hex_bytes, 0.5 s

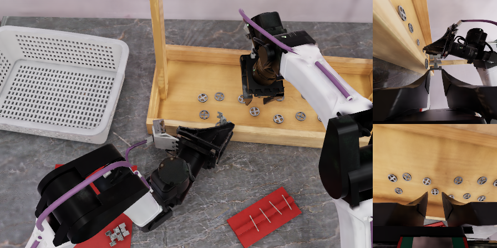R 166 795 498, -5 94 34, 100 2 8, 39. L 85 764 393, 47 2 88, 1 -100 2, 31. Camera 841, 0 88 47, 100 0 0

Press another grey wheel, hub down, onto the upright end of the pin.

7FC7FC7FE7F280180587C800800800800800800FFF
